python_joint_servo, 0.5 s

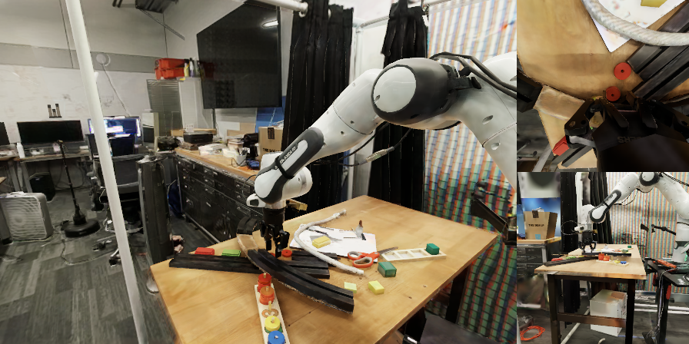R joints -21 40 11 -98 -8 135 -86, 653 -121 27, -2 2 -100, -98 18 3, 47. Camera 130 459 508, 69 -68 -24, -70 -71 -2
arm.servo_j([-0.367, 0.696, 0.201, -1.714, -0.136, 2.364, -1.498])
arm.gripper.move(0.047)

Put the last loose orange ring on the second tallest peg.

arm.servo_j([-0.352, 0.715, 0.186, -1.716, -0.156, 2.411, -1.480])
